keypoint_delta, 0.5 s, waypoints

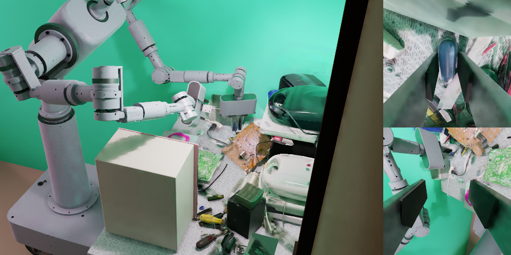R 42 1028 1525, 27 64 72, -22 77 -60, 60. L 203 1275 1752, 1 99 12, 100 -2 9, 26. Camera 1293, 0 59 81, 100 0 0

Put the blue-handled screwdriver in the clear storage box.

R502499498501500501501500501 L499501500490501499510500501
